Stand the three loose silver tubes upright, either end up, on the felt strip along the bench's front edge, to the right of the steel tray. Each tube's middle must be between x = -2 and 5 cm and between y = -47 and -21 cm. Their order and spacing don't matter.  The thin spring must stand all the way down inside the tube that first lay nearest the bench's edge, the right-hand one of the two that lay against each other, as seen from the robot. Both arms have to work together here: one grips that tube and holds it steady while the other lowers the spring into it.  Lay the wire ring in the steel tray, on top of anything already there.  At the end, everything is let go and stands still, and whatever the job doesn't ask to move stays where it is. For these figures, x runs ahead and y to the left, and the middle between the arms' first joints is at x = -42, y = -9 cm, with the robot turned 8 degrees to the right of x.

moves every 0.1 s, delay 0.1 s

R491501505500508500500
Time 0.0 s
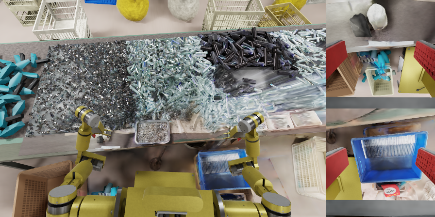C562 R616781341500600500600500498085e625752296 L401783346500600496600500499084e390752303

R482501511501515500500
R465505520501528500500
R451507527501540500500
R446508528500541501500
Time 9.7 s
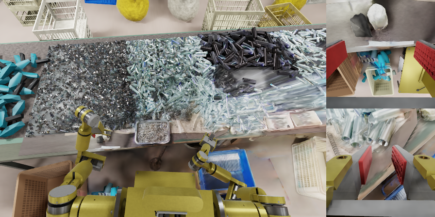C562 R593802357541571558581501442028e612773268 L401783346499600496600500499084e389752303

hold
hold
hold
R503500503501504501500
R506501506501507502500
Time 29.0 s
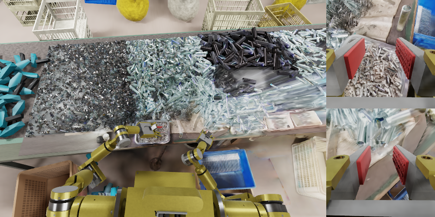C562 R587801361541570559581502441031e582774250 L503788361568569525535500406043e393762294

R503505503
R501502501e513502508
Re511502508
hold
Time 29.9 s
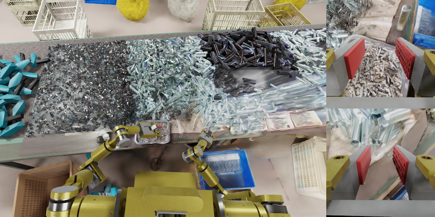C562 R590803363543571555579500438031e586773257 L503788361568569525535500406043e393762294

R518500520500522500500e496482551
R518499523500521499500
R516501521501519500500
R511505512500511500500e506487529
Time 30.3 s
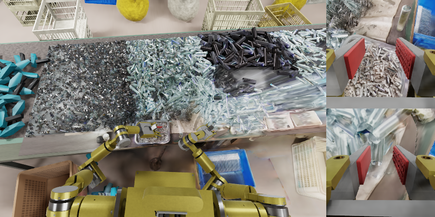C562 R597804370558571540557500418031e583767273 L503788361568569525535500406043e393762294

R505506506e516497517
R502506503
R501508501
R501506499e516502506
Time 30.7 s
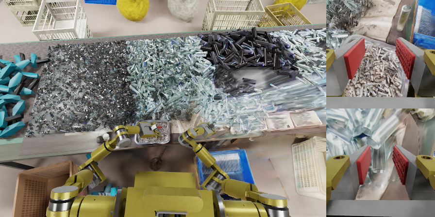C562 R599807372561571536551500414031e586764280 L503788361568569525535500406043e393762294

R502503497500499500500e521502508
R503501498500497499500
R503500497500497500500
R500501499500497500500
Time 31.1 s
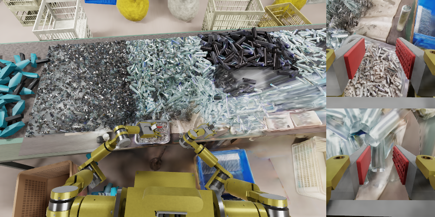C562 R600808371560571538553500415031e592765281 L503788361568569525535500406043e393762294

R497502502500497500500e516499508
R498505501e517497511
R501506501
R500505500501500500484
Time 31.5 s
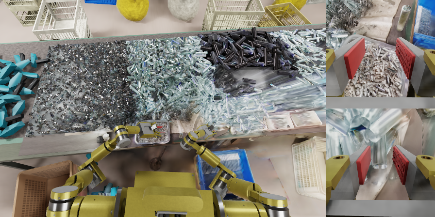C562 R599810371558571539556500417031e597765282 L503788361568569525535500406043e393762294

R500501500500500500484
R500500499500500500489e506497506
R500500500500500500495e506498506
R500500501500500499495
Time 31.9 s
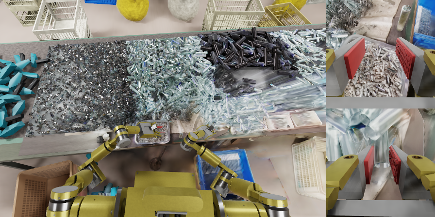C562 R599811371558571540556500417021e598765283 L503788361568569525535500406043e393762294

R500501500500500500495
R500500500500500500505
hold
hold
hold
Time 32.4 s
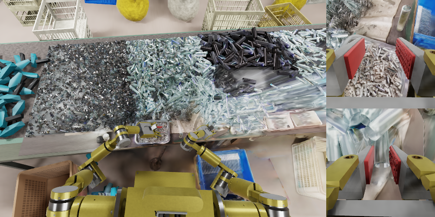C562 R599811371559571540556500417021e598765283 L503788361568569525535500406043e393762294

R496499498
R493498495
R489491492
R485484490
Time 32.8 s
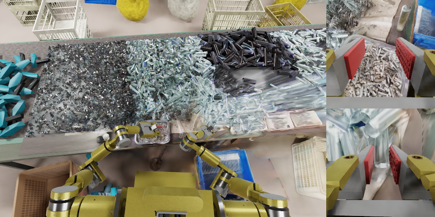C562 R598810370559571539556500417021e597765284 L503788361568569525535500406043e393762294

R484477493505504504500e494496505
R486471497510509508500e495496505
R483477500519516516500
R479486501526523523500
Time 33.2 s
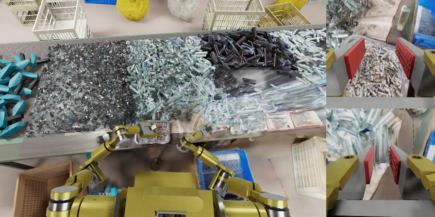C562 R591800368557571542545516412021e593764284 L503788361568569525535500406043e393762294

R479491498526525524500
R479491497525525525500e491506486
R478494496523524527500e495505487
R479494496523524528500
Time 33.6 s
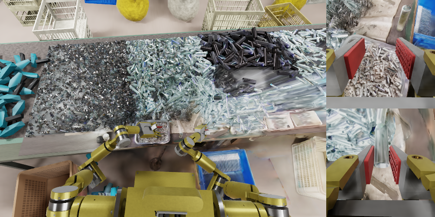C562 R582795368549571551496560420021e587767277 L503788361568569525535500406043e393762294

R479497493521525529500
R479498492519525530500e494506483
R479499491518524531500e499505486
R480499492518524531500
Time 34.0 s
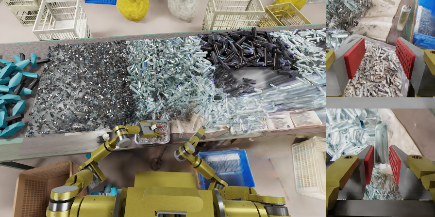C562 R572793366538571559440568457021e583769268 L503788361568569525535500406043e393762294

R480502490515525532500
R480504488513524533500e497505479
R480505486512525533500e504506481
R481505486512524533500
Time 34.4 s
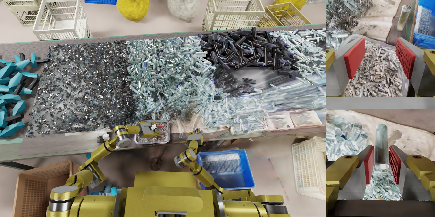C562 R564793362527571565406533504021e581772258 L503788361568569525535500406043e393762294

R486512489508517524500
R492520491503510514500e513505491
R497516496501504506500e519505505
R501512500
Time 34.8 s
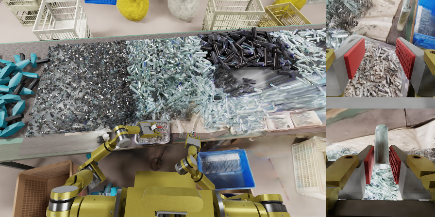C562 R558798358520571568404500528021e582774250 L503788361568569525535500406043e393762294

R500507500
R500505500
R500502500e508501508
Re507501508
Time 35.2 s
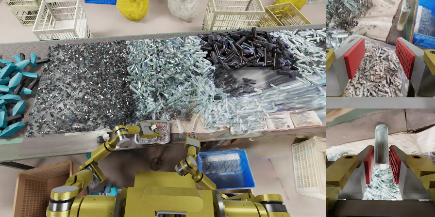C562 R558801358520571568404500528021e585775250 L503788361568569525535500406043e393762294

hold
hold
hold
R500500500500500500516
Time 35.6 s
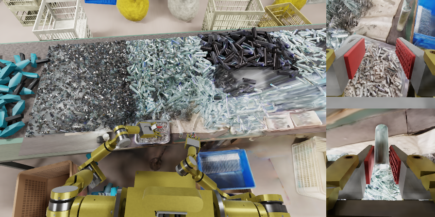C562 R558801358520571568404500528021e587775252 L503788361568569525535500406043e393762294

R500500500500500500516
R500494499500500500514
R500488498
R499479496500499499500e498497513
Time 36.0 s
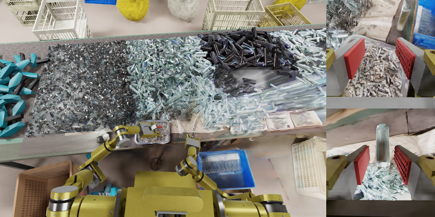C562 R558800357520571567404501528035e587775253 L503788361568569525535500406043e393762294

R499472495499498498500e496496518
R502476499497487487500
R508485501494479477500
R511491504492474472500
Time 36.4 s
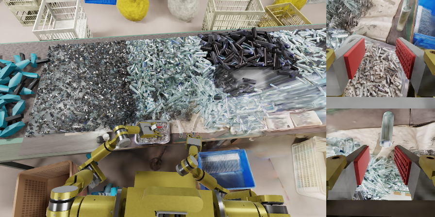C562 R559790356521571567402516514035e587773260 L503788361568569525535500406043e393762294

R513495506491470468500
R514497507491469467500
R514498506490469467500e514495517
R515500506489469467500e510497511
